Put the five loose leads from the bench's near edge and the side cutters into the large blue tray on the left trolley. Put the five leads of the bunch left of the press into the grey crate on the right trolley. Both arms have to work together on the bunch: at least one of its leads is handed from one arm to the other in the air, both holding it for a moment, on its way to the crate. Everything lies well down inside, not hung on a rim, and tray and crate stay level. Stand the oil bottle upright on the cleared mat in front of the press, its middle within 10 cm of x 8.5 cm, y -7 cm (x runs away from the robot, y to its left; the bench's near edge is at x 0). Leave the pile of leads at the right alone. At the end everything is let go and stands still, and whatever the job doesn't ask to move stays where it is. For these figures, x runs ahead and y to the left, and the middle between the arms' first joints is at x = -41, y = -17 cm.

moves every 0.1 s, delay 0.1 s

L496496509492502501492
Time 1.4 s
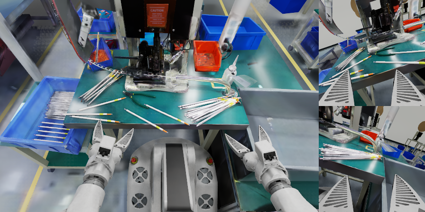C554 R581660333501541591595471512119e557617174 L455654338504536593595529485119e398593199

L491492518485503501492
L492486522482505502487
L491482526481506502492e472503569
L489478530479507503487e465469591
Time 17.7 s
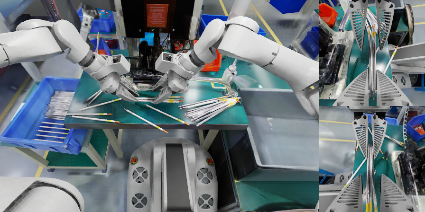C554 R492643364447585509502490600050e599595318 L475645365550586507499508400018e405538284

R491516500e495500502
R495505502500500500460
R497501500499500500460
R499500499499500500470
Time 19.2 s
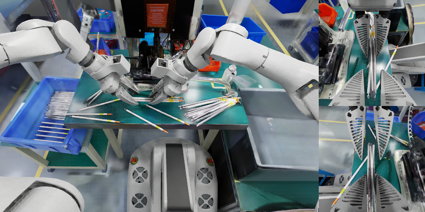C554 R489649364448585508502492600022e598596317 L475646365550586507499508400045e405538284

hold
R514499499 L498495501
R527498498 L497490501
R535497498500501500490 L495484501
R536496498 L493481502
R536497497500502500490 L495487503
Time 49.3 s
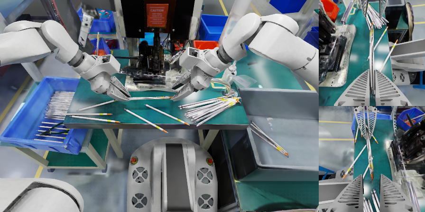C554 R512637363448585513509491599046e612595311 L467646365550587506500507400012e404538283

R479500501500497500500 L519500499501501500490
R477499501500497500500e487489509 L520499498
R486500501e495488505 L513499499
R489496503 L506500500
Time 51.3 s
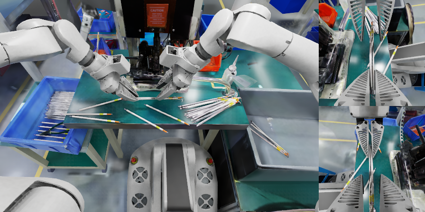C554 R497636363448585509502491600046e603587317 L474645365550587507499508400012e405537285

hold
hold
hold
hold
hold
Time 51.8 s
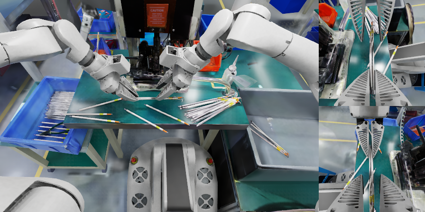C554 R497636363448585508502491600046e603587317 L474645365550587507499508400012e405537285

hold
R494511501
R487521502
R484527501
R485526501
R488521501
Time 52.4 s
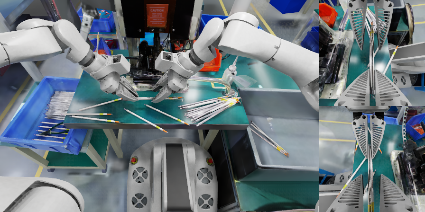C554 R492643364448585509502491600046e600590318 L474645365550587507499508400012e405537285

R491516500e497502501
R495509500500499500460e500498500
R498499501500499501460
R500499501500500500474
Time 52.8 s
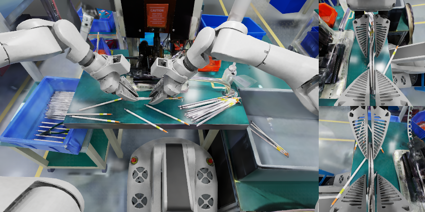C554 R489649364448585508502492600018e599592318 L474645365550587507499508400012e405537285

R501500501500500500491
R501500501500500500492
R500500501500500500493
hold
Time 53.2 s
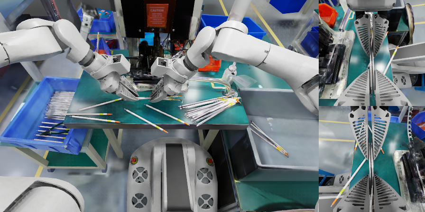C554 R489649364447585508501492600008e599592318 L475645365550586507499509400012e405537285

hold
hold
L500501499500500500534
L500501499500500500534
L500500500500500500527
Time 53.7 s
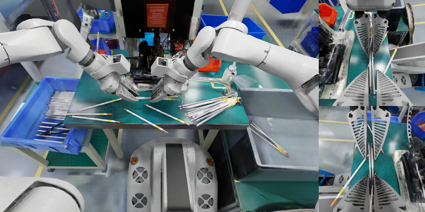C554 R489649365447585508501492600008e599592318 L475646365550586507499508400030e405537285

L500500500500500500505
hold
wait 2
R514499498 L498495500
R528498497500501500493 L497490500
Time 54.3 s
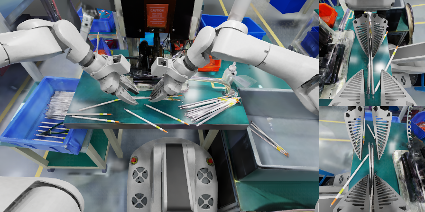C554 R490648365447585508502492600008e600592318 L475645365550586506498508400045e405537284

R535498497 L495484502
R535497497500501500493 L493482503
R535497497 L495488503
R536496498500502500493 L497495502
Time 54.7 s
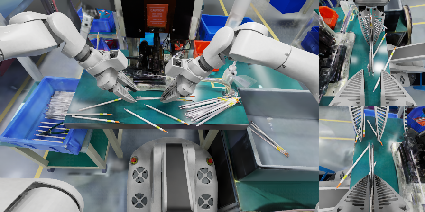C554 R503648363448585508503492600008e610591313 L473640365550587506498508400045e405536283

R536496499 L498499501
R536496499
R536496499501501500493
R537497498
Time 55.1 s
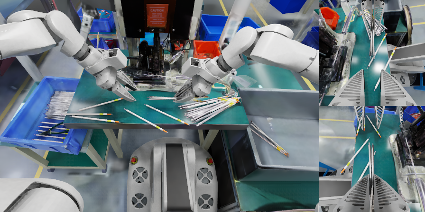C554 R517647363448585509505492600008e621590305 L473640365550586506498508400045e405536283

R537497498500502500493 L507505496501505505512
R537497498 L516511492502510511512
R536497498 L523514489501513514517
R536497498501501500493 L522516487501514515512
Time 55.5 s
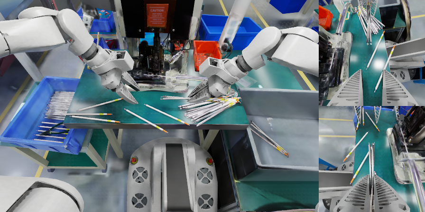C554 R531646362448585510507492599008e630589296 L477641363542590504489510401058e410532286

R536497498501503500493 L521518487501514515518
R537498497500503500493 L522517487501514515513
R537499497500503500493 L522517488501514516518
R536499497500504500493 L521518487501514516512
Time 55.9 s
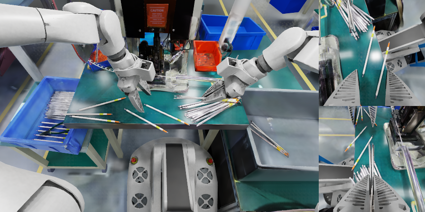C554 R543645361448585512509491599008e636588287 L484646360526596501472508404077e422525293

R536500496499504499493e511502476 L521521487501514515517
R536500496500505499493e510502476 L521523487501514515512
R535504494499506500493 L515527490500510511510
R536503493499506500493 L509530493500506507505e520513519
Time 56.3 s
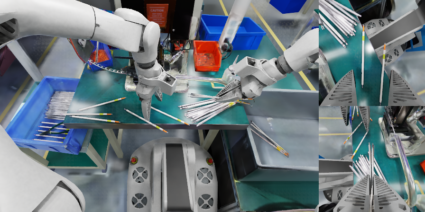C554 R559644360450585517517491598008e641588277 L493654355504600500452502412099e441522301

R535500494499506501493 L503519497500503503500e505511512
R535499494499507501493 L501510496
R537514489497509500493 L501503498
R542522483495511500493e501527472 L501502499
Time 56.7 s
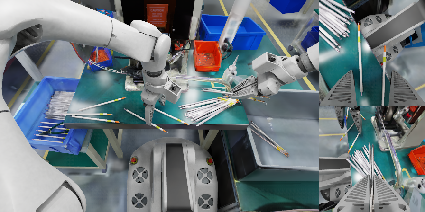C554 R571638362450584523524487596008e643589269 L495660354500600500449500414102e445524305

R549523481494513500493e500526467
R555522479494515500493e499530466
R559521478493516501493e498532466
R561521478493518501493e498532467
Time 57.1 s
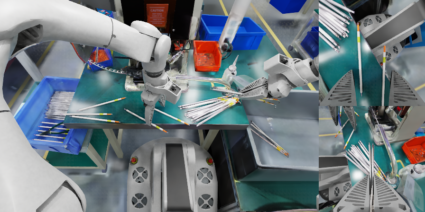C554 R581639361453584528532486594008e643595264 L495660354500600500449500414102e445525305

R561522478493518502493e499525466
R553523479493516502493e501515468
R542524482493513501493
R535516487496511501493
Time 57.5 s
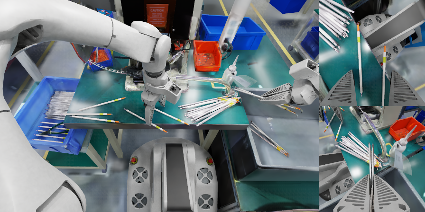C554 R602641357458584535551490585008e643602254 L495660354500600500449500414102e445525305

R534508491498510501493
R535509491497510501493
R535509492497510500493
R535509493497511500493
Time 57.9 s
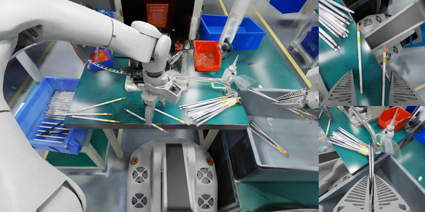C554 R614642355462584539561491578008e643603248 L495660354500600500448500414102e445525305

R533511495497511502493
R532513496498511502493
R521508498499507501493e501495491
R517509499499506501493e502491492
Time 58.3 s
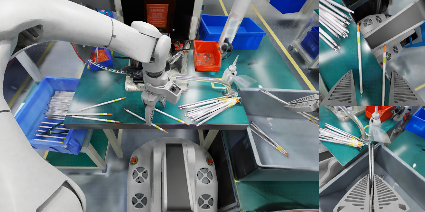C554 R628645353467584543573494568008e643604244 L495660354500600500448500414102e445525305

R516517497497505501493
R516514498497506502493
R510508500498504502493
R508507500499503501493
